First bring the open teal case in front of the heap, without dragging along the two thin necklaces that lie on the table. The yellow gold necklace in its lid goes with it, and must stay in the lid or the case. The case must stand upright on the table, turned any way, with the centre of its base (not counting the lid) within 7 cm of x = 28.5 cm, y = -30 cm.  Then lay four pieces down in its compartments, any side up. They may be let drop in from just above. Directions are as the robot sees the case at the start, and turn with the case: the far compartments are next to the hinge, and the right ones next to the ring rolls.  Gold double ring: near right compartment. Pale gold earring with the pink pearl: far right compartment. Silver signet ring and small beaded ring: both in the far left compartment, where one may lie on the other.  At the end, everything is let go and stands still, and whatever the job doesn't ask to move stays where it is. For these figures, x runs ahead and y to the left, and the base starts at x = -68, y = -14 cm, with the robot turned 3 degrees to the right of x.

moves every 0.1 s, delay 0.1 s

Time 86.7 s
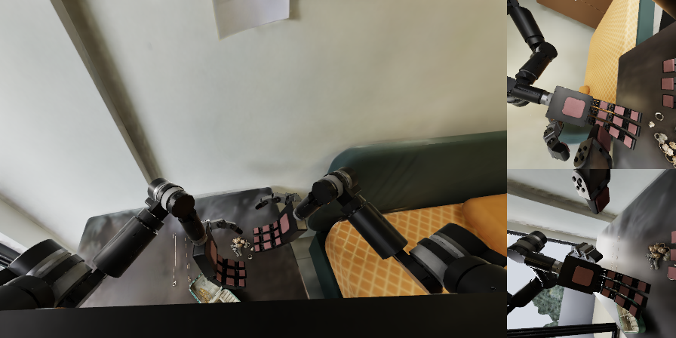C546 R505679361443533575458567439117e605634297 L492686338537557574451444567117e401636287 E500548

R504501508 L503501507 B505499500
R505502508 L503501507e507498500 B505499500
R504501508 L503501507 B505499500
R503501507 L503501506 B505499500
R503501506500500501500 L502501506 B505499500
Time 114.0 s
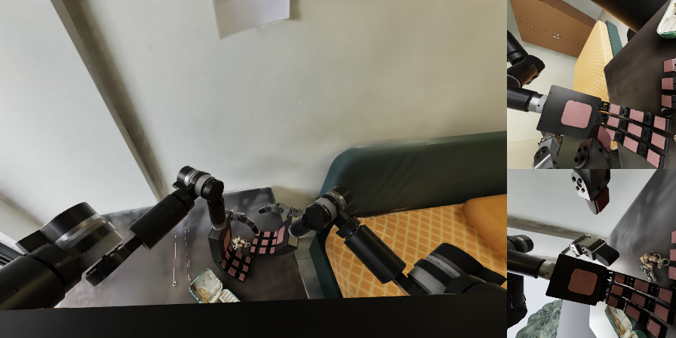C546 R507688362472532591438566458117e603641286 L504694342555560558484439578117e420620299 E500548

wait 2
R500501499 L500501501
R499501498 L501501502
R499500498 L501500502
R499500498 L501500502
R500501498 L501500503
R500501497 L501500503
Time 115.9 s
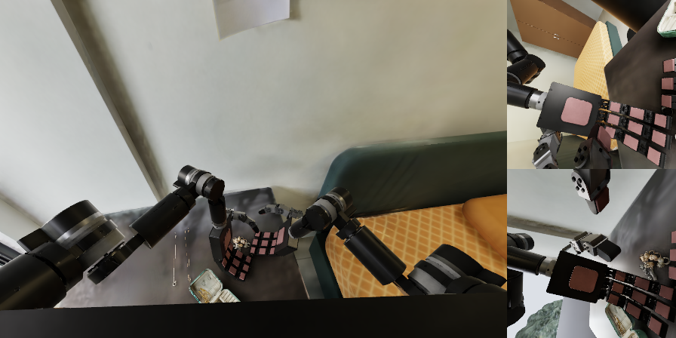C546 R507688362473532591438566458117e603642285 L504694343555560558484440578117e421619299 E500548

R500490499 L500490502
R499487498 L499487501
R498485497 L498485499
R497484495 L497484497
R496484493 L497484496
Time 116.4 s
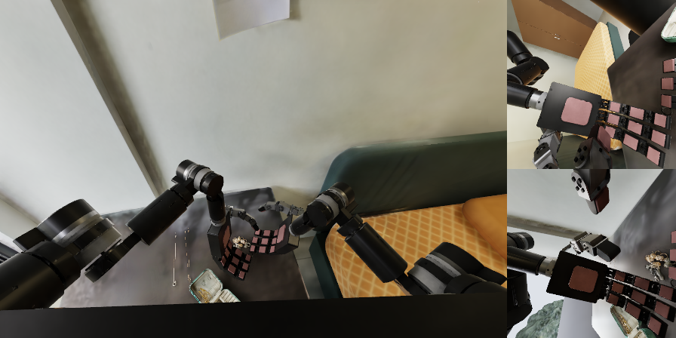C546 R506682361473532591438566458117e603641287 L503688342555560558484440578117e419619300 E500548

R496487494 L497488497
R497491496 L498491498
R498495498 L499495500
R499499499
hold
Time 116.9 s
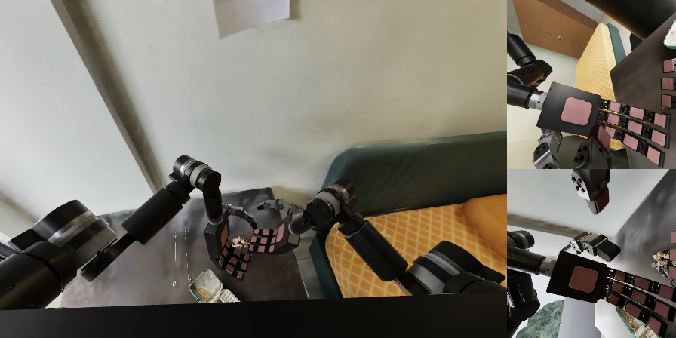C546 R505677359473532591438566458117e602640287 L502683340555560558484440578117e416620301 E500548

hold
R497500494 L498500497
R494500490 L495500493
R492501488 L493501491
R492501487 L493501490
R492501486 L493501490
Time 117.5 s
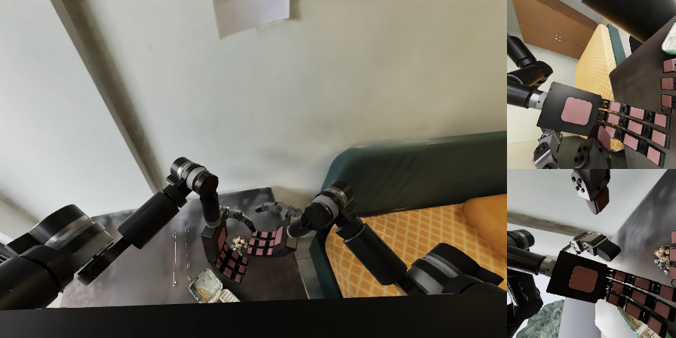C546 R503677356473532591437566458117e601641285 L500683337555560558484440578117e413623299 E500548

R492500486e490505487 L492501490
R493500489e490505487 L494501492
R492501489 L494500492
R492501487 L493500490
R492501486 L493501490
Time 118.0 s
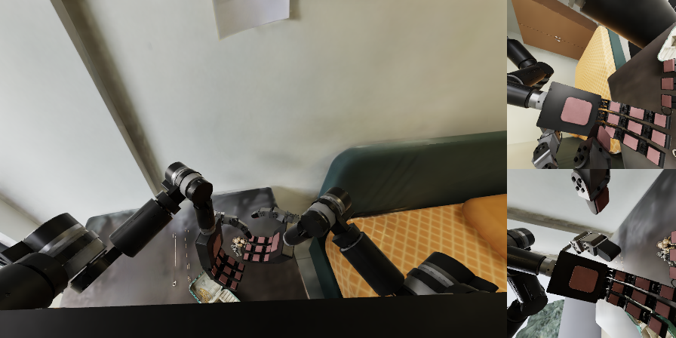C546 R500677350473532591437566459117e597643280 L497683331555560558484440578117e408627296 E500548

R492501487 L493501490
R491500487e489504486 L492500489
R494500491e490504487 L495500494
R494501490 L496501494
R493501488 L494500491
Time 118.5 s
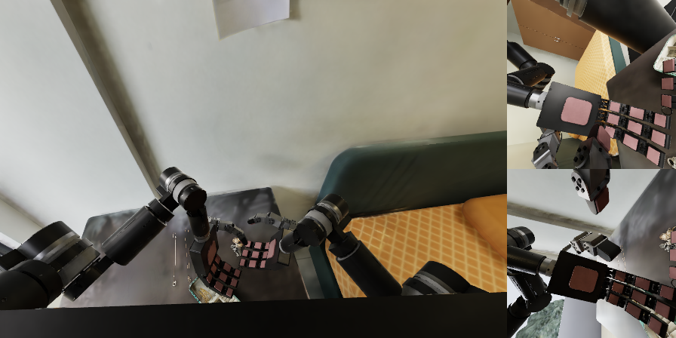C546 R496677344473532591438566459117e594645275 L494683326555560557484440578117e404631293 E500548

R492501486 L492500489
R492500486 L492501490
R491500487e490503486 L493501490
R494501491e491502487 L496500494
R494501490 L495500494
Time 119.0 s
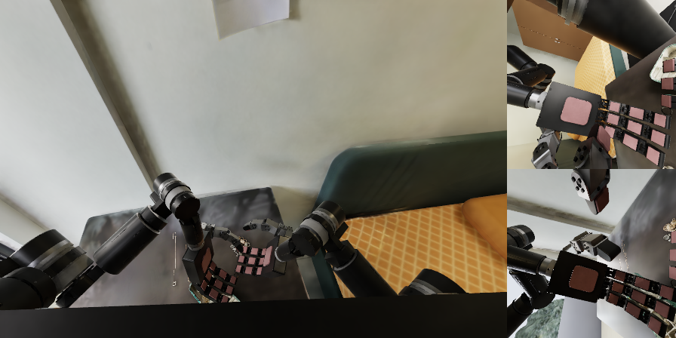C546 R493677338473531591438566458117e590646271 L490683320555560558484440578117e400634290 E500548

R493501488 L493500491
R492501487 L493501489
R492500487 L493501490
R491500486e491502486 L493500490
R494501491e492501488 L495500494
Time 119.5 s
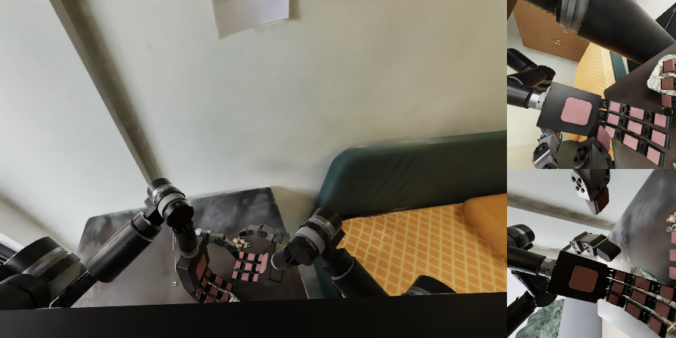C546 R490677333473531591438566459117e588646267 L487683314555560558484440578117e397637287 E500548

R494501491 L495501494
R493500488 L494501491
R492500486 L493500489
R492501486 L493500490
R491501487 L493501490
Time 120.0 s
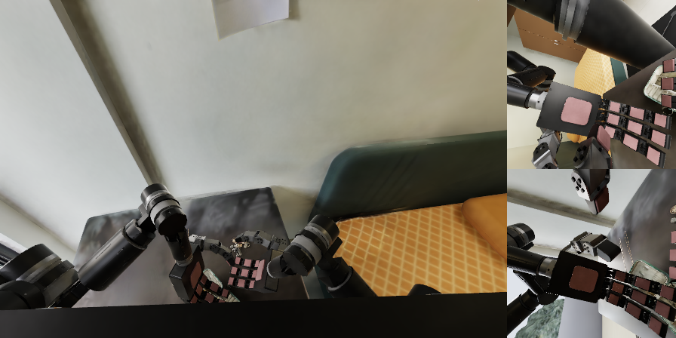C546 R487677327473532591437566459117e585647262 L484683309555560557484440578117e393639284 E500548

R494500491e492500488 L495501494
R495500491e492500487 L495500494
R493501488 L494500491
R492501487 L493500490e496507489
R492500487 L493500491e496506489
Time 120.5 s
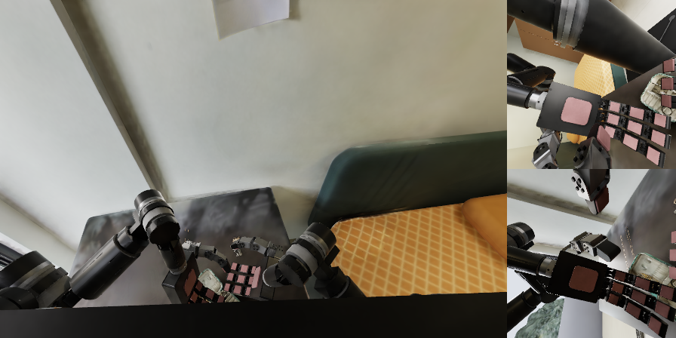C546 R483677322473532591438566458117e582647257 L480683304555560557485440578117e390641280 E500548

R493500488 L495501492
R494501490 L495501493
R494501491e493499488 L495500494
R495501492e493499488 L496501495
R495501492 L497501495
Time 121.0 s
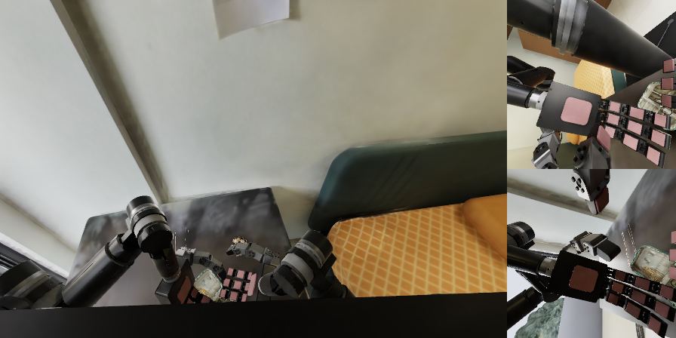C546 R481677318473531591438566458117e579646252 L478683299555560557484440578117e388644276 E500548

R495501492 L497501495
R496501493 L497500496
R497500494 L497500497
R497500494 L497501497
R497501495 L498501498
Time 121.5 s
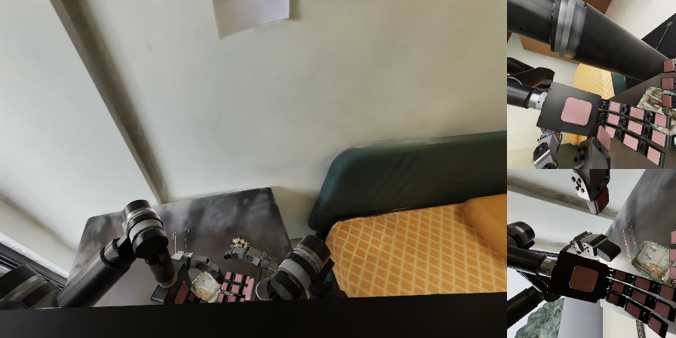C546 R479677315473532591438566458117e578646250 L476683296555560557485440578117e386645274 E500548

R497501495e495499492 L498500498
R497501495e495499491 L498500498
R497501495 L499501499
R498500496 L499501499
R498500497
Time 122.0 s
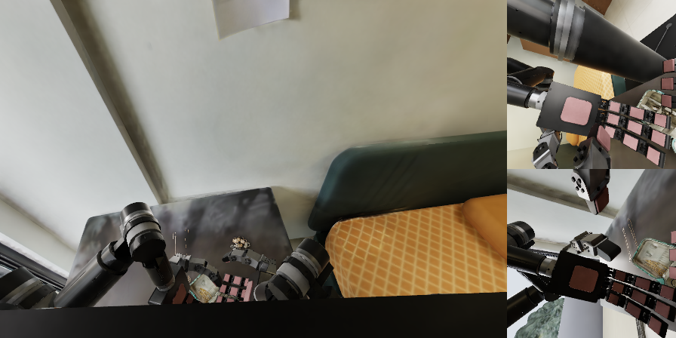C546 R478677313473531591438566458117e577646247 L475684294555560557485440578117e385645273 E500548

R498501497 L499500500
R498501497 L499500500
R498501497 L499500500
R498501497 L499500499
R499501496
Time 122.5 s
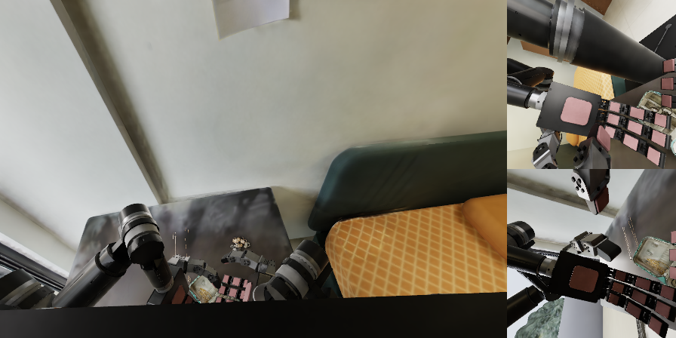C546 R477677312473532591438566458117e576646247 L474684293555560557485440578117e385646272 E500548

R499500496 L499501500
R498500497 L499501499
R498501497
R498501496e497499493 L499500500
R498501496e497499493 L499500499
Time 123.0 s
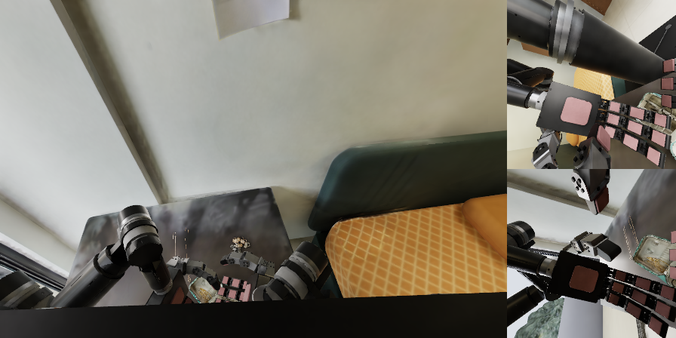C546 R477677311473531591438566458117e576646246 L474684292555560557484440578117e384646271 E500548

R499501497
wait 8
R498500499 L499501502
R498500500 L498501503
R498500501 L499500502
L499500501
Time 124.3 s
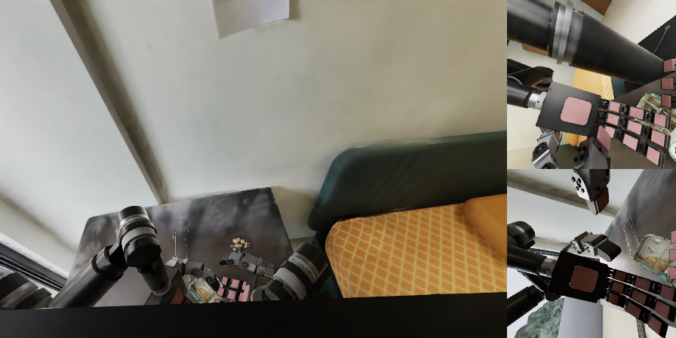C546 R476678311473532591438566458117e575645245 L473684292555560557484440578117e383646271 E500548

R500500501 L499500500
R500501502 L500500499
R500501502 L500500498
R501500502 L499500498
R502498502 L499498498
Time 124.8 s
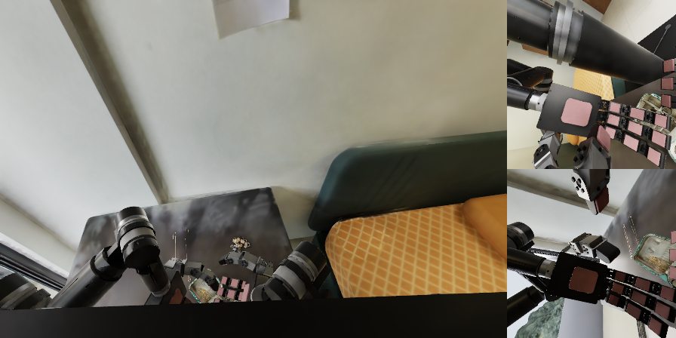C546 R476678311472532591438566458117e575645245 L473684292555560558484439578117e383646271 E500548

R502496502 L498496498
R507490500 L494491500
R511486497 L490486503
R511487497 L490487504
R510489498 L492489503
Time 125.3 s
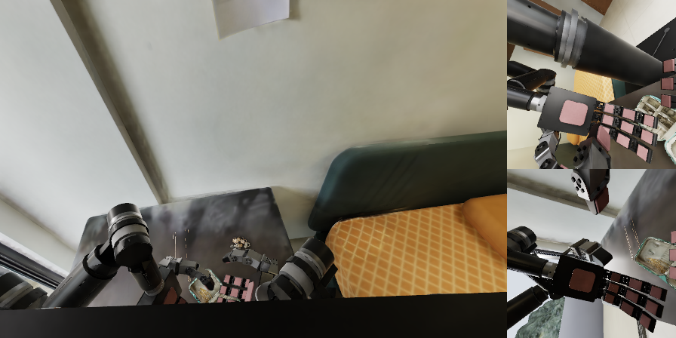C546 R479673311472532591438566458117e576646246 L470679291555560558484440578117e382646271 E500548

R505494499 L496494502
L499499501
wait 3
B505499505
B505500511
B506500516
B506500519
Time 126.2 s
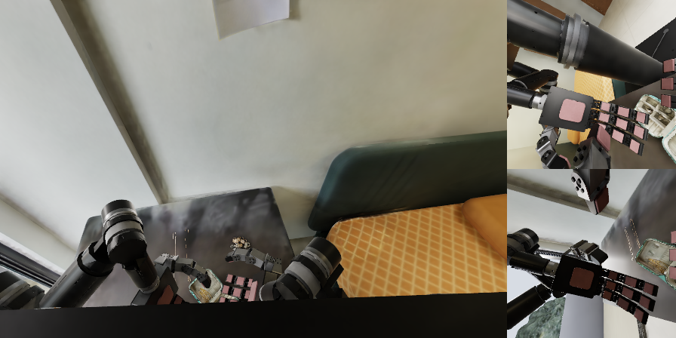C546 R481671311472532591438566458117e577646246 L468677292555560558484439578117e380645272 E500548

B506500522
B507500523
B507500524
B507500524
B507500524
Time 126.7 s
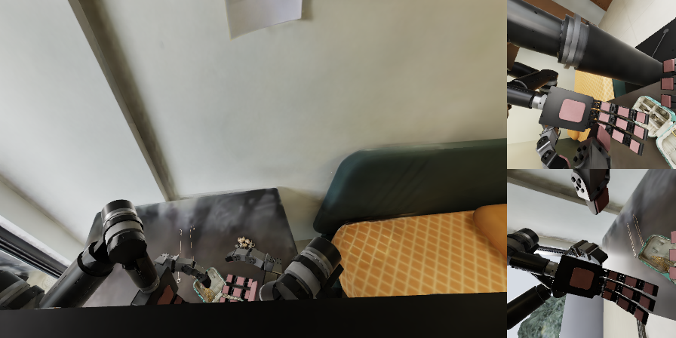C546 R481671311472532590438566457117e577646246 L468677292555560558483439578117e380645272 E500548

B507501524
B507501524
B507501524
B507501524
B508501525
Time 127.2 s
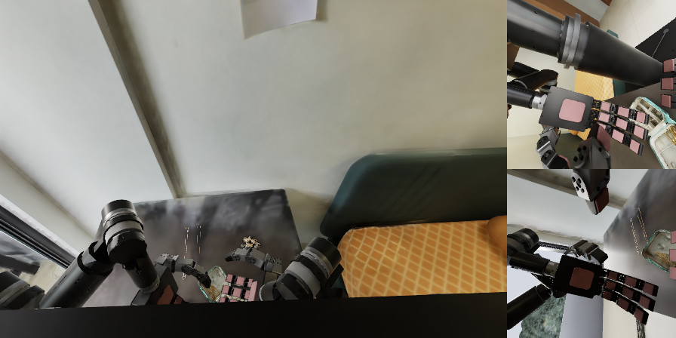C547 R478669312471532590438566457117e574644248 L465675293554560559483439578117e378643273 E500548

B508501525
B508501525
B507501525
B507501524
B507501524
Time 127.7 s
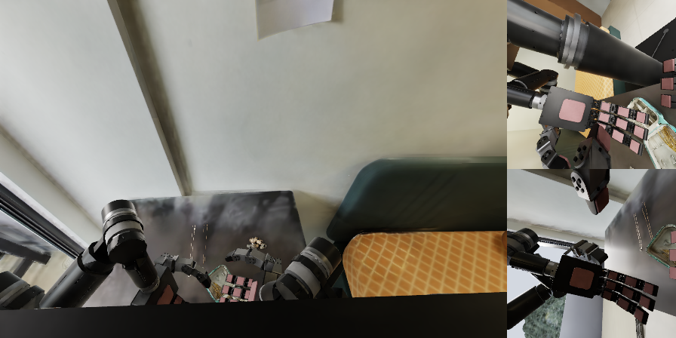C547 R478669312471532590438566457117e574644248 L465675293554560559483439578117e378643273 E500548

B507502524
B507502524
B507502525
B508502525
B508502525
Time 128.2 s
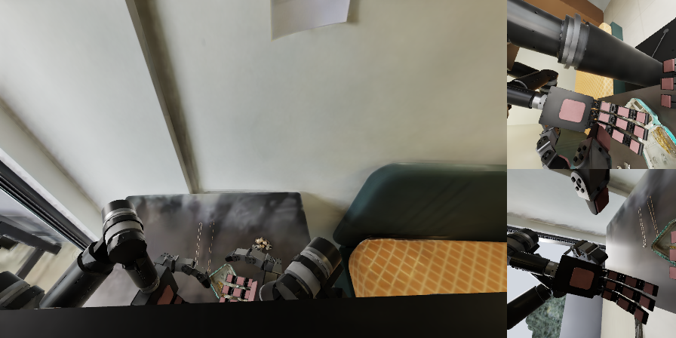C547 R478674310471532590438566457117e574649246 L465680291554560559483439578117e378648271 E500548

B508502524
B508502524
B507502524
B507502524
B507502525
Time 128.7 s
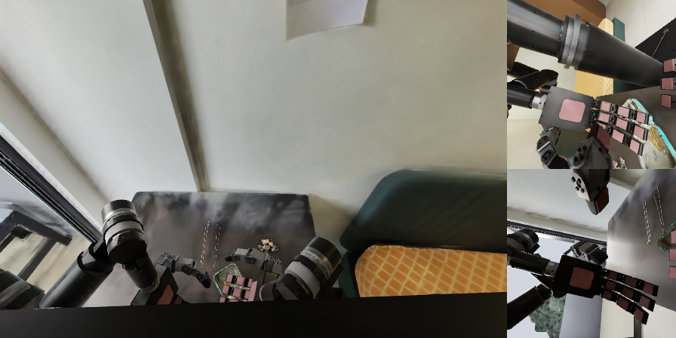C547 R478674310472532590438566457117e574649245 L465680291555560559483439578117e378648271 E500548

B507501519
B507501513
B507501508
B506501505
B506501503
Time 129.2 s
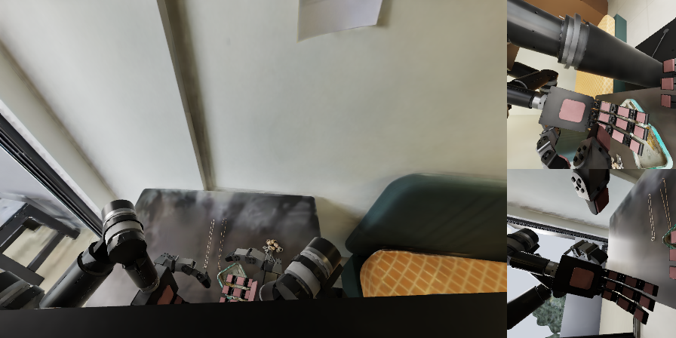C546 R481674312472532590438566457117e577649247 L468680293555560559483439578117e381648273 E500548

B506501502
B506501501
B506501501
R501500500 L499500501 B506501501
R502500499 L498500501 B506501501
R506501501 L500499506 B506501501
R509502504499499500500 L502499511501499499500 B506501500
R508503506498498499500 L504499513502498499500 B506500500
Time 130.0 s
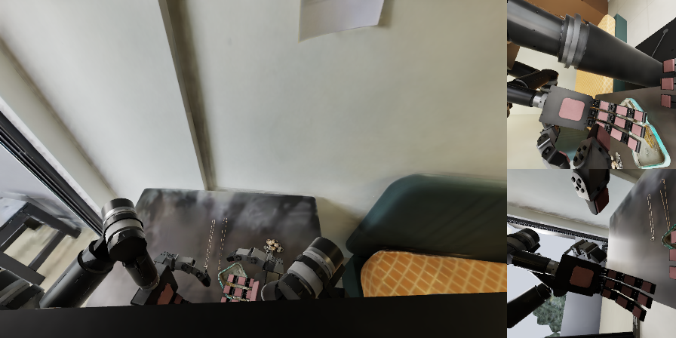C546 R483674312471532590438566457117e578649247 L468680294555560559483439578117e381647273 E500548

R506502507 L506500513 B506500500
R505501507499499500500 L507499512501499499500 B506500500
R506502507498499500500e508501515 L507499512501498499500 B506500500
R506502507e508501517 L507499512 B506500500
R505502506499499499500 L506499510501499499500 B506500500
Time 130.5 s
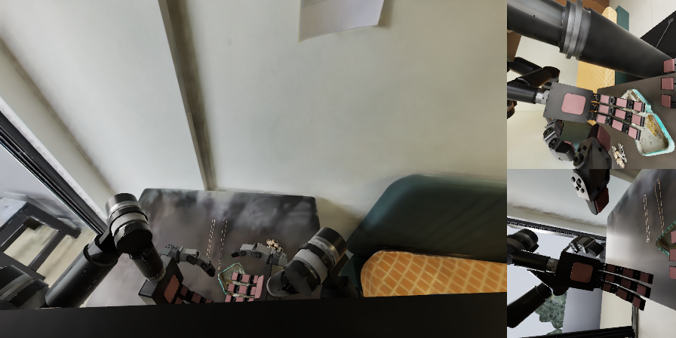C546 R482673314470535588440565453117e577648251 L468678299554558562480438576117e379645274 E500548

R505502506 L506499510502498499500 B506500500
R505502507499498500500 L506500511 B506501500
R505502507 L507499512501499499500 B506501500
R506502507499499499500 L507499513 B506500500
R506502507498499499500e507499516 L507499512501498500500 B506501500
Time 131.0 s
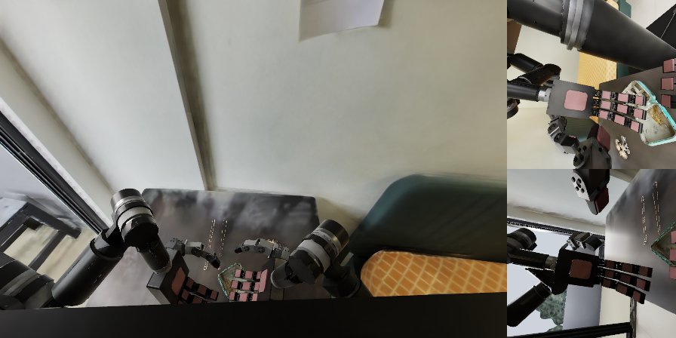C546 R485675317468537587442564451117e580648255 L471678305553556564477437574117e382644277 E500548

R505502507498499499500e508499517 L507499512502498499500 B506501500
R505502507 L506499510 B506500500
R505501506499499500500 L505500510501499500500 B505501500
R505502506498498500500 L507500512501498500500 B505501500
R506502507 L507499512 B505500500
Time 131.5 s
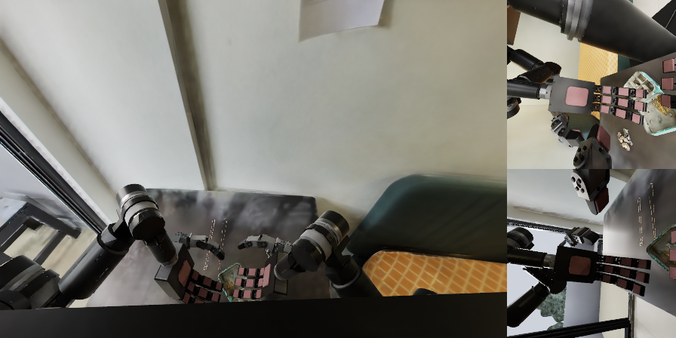C546 R487675320466540585444563447117e582648261 L474677312552554567475435572117e384643279 E500548

R506502507499499499500 L507499512501499499500 B505500500
R506502507e508498515 L507499513502498499500 B505500500
R505502507499499499500e509498516 L507499512 B505501500
R505502506499498499500 L506499510501499499500 B505500500
R505502506 L506499510 B505500500
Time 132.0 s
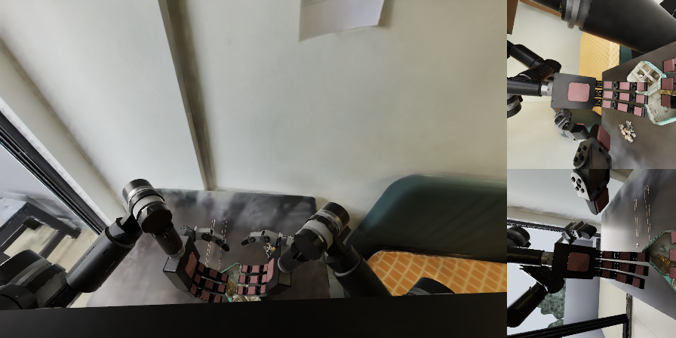C546 R490676323465543583446563445117e585647267 L478677318550551569472434570117e387641282 E500548

R506502507498499500500 L506500511501499499500 B505501500
R506502507 L507499513502498499500 B505500500
R506502507499499499500 L506499512 B505500500
R506502506499498499500 L507499512501499500500 B505500500
R506502507498498499500 L507499513501498499500 B505501500
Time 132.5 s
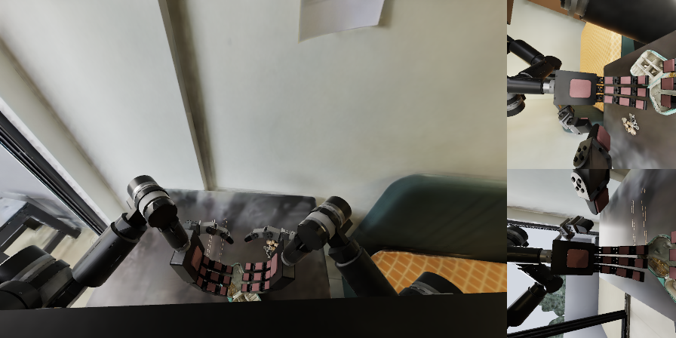C546 R492678327463545581448562442117e586646271 L481676324549549572469433567117e390640284 E500548

R505502506 L506500510 B505501500
R505501506 L505500510501499500500 B505500500
R506502506499499500500e508498511 L506499512502499500500 B505500500
R506503507498498499500e508497513 L507499513502498499500 B505500500
R507503508 L507500512 B505500500
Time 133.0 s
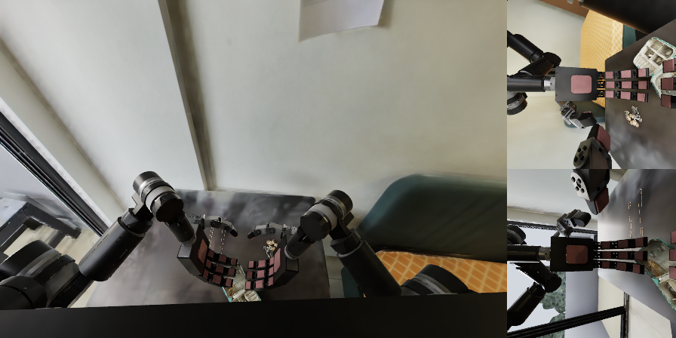C546 R495679330461548579450561439117e588645275 L484676330548547574467432565117e392638286 E500548

R506502507499499499500 L506500512501499500500 B505500500
R506502506498498499500 L506499513502498499500 B505500500
R505501505 L506499510e507500499 B505500500
R506502506499499500500 L506500510 B505500500
R506502506 L507501511501499500500 B505500500
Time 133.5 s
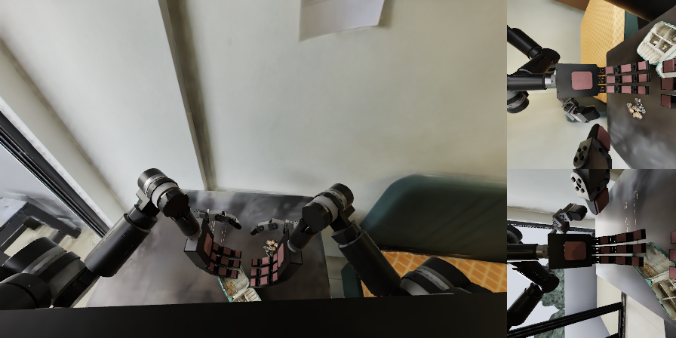C546 R498680333460550577453560436117e590644279 L487676337547545576464430562117e395637287 E500548

R506502507499499499500 L506500513502498500500 B505500500
R506502507498498499500 L506501512501498499500 B505500500
R507502507 L507501512501499499500 B505500500
R507502507499499499500 L507501512502499499500 B505500500
R505502505 L505500510 B505500500
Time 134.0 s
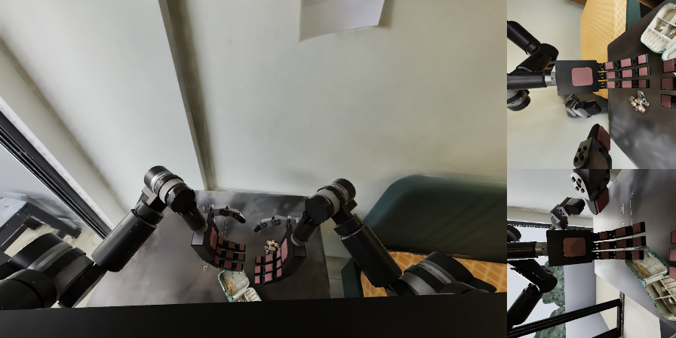C546 R501681336459553574455559433117e591643283 L491677343545542579462429560117e399635289 E500548

R505502505499499499500 L505501510501498500500 B505500500
R506502506498498499500 L506502512 B505500500
R506502507 L507502512501499500500 B505501500
R506502507499499499500 L506502513502499499500 B505500500
R507503506498498499500 L506503512502499499500 B505500500
